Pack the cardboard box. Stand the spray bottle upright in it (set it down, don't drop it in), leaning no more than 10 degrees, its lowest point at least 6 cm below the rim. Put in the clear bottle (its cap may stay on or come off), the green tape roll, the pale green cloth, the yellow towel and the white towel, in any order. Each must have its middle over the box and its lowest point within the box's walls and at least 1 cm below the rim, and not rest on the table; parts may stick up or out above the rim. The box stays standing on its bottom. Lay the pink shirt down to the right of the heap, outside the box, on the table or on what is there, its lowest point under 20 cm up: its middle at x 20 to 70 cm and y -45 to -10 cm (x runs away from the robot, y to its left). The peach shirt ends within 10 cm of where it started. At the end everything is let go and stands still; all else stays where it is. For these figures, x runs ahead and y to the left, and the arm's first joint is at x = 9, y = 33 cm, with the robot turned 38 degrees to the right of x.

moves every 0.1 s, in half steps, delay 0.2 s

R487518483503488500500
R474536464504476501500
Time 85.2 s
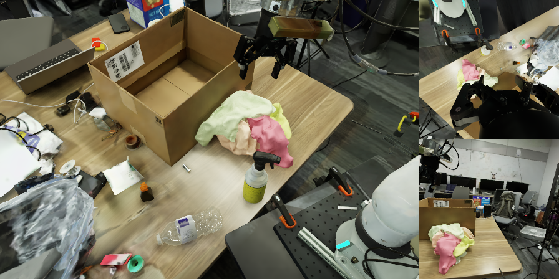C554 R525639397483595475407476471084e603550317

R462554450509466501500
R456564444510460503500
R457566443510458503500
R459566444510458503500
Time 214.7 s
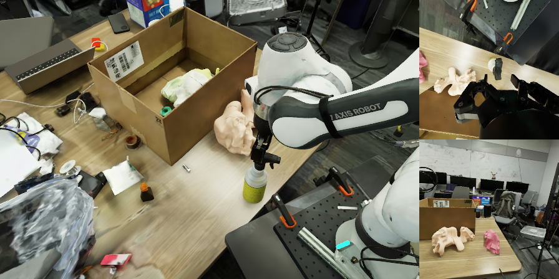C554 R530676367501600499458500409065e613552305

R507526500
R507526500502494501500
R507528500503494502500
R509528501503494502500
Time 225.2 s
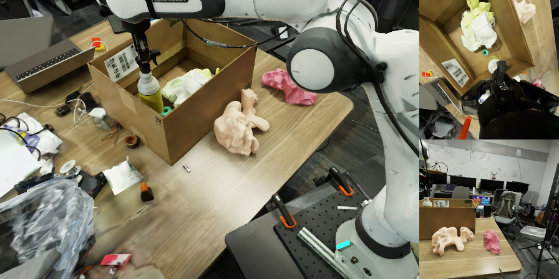C554 R447653430499600502534502406029e548584363

R505602503
R507590505
R509570504
R509554504
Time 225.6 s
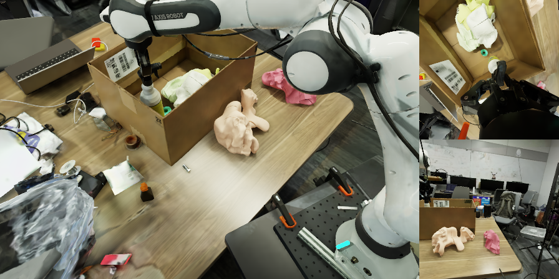C554 R446669430499600501534501406029e547586364

R508542503
R508534503
R507530500
R507528500
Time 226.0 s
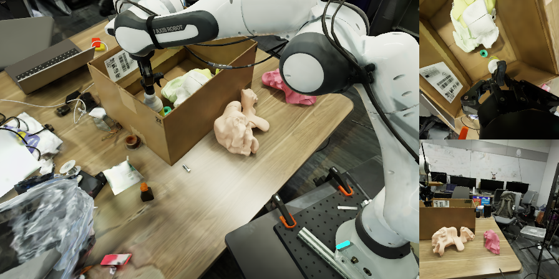C554 R447676431499600501534501406029e547588365

R506526502
R508524503
R508518503
R508518503
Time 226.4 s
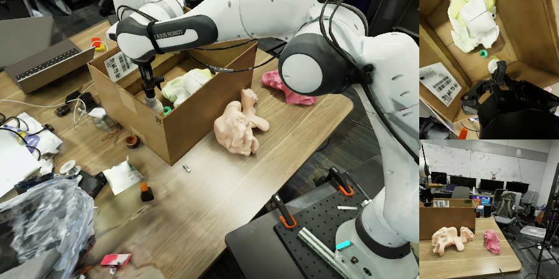C554 R447679430499600501534501406029e546589366

R508518503
R506514502
R506512502
R506508502
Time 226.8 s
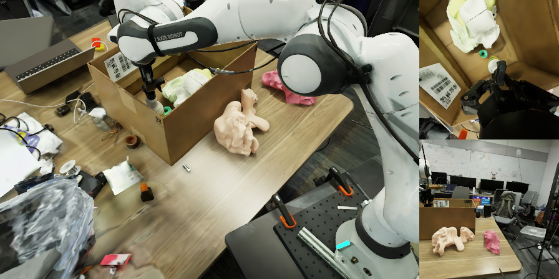C554 R447681431499600501534501406029e546589366

R506506502
R506506502
R507504500
R507504500
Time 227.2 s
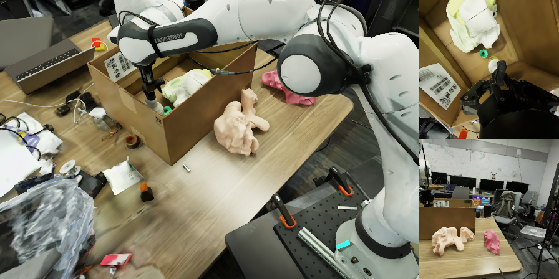C554 R447681431499600501534501406029e546589366

R507504500
R507504500
R504504501
R504504501
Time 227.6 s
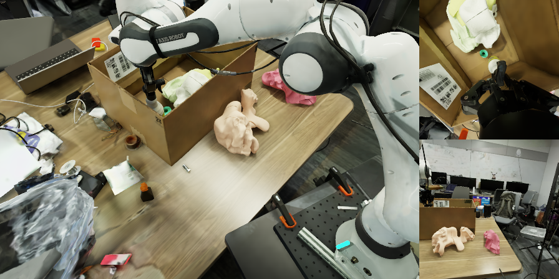C554 R447681431498600502534502406029e547588366

R504504501
R504504501
R503504502
R503504502
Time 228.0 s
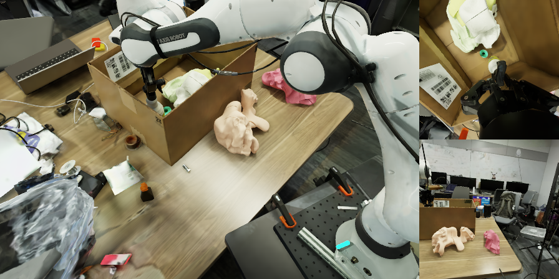C554 R447681431497600502534503406029e547587365

R502504501
R503504500
R503504500
R503504500
R503504500
R501504498498498499530
R501504498498498499530
R501504498498498499530
R498502496497500500522
R490496493499498502513
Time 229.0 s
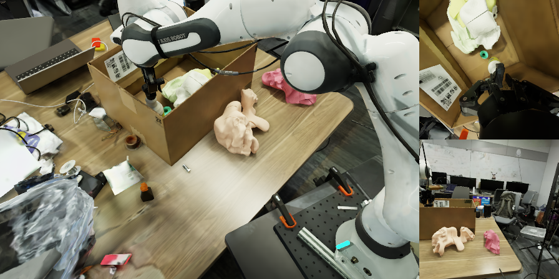C554 R449682432499600502533502406045e547587366

R489492492
R487492493
R491492496
R493492500
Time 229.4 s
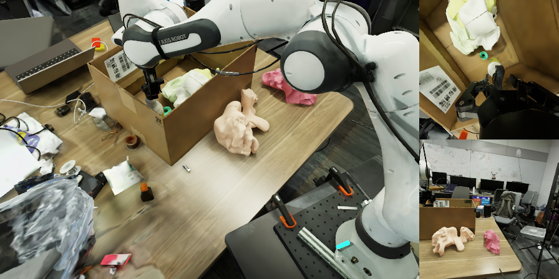C554 R449683431498600502534502406059e547588366

R494492501
R496494499
R498496499
R498500499
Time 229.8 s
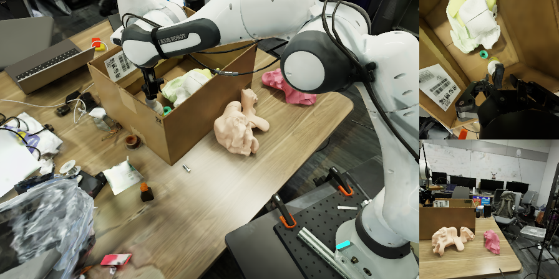C554 R448682431498600502534503406059e547588366

R501464498
R501428498
R514388500
R527360500
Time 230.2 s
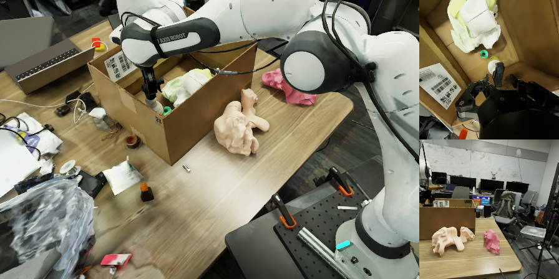C554 R447679431498600502534503406059e548586365

R546368498
R559386500
R563420501
R562448500
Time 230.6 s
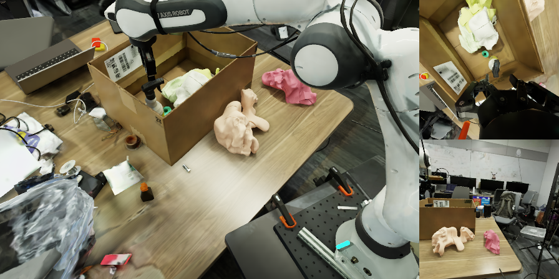C554 R450661432498600503534503406059e551582363

R548478495
R533496492
R523508489
R517510490
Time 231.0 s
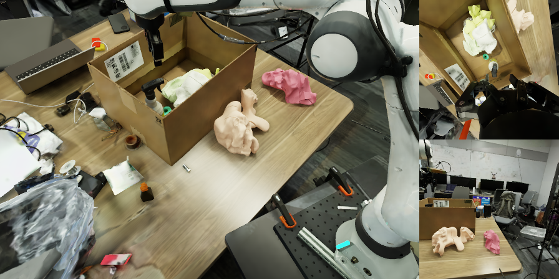C554 R456650433497600503534503406059e555576361

R516508492
R515506493
R512502494
R510500497
